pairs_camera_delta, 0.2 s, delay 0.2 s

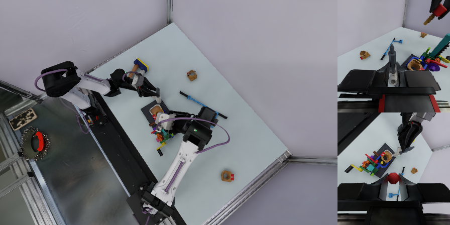R 20 19 714, -61 -32 72, 27 -94 -19, 32. L -62 -107 855, 98 21 -6, -22 94 -25, 18. Camera 955, 0 -26 -97

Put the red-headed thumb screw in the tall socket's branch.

R: position x=+0 y=+0 z=-1 rotation rx=+0.1 ry=+0.1 rz=+0.0 grip=-12 | L: position x=-2 y=+4 z=+12 rotation rx=+0.5 ry=-0.2 rz=+0.0 grip=-14
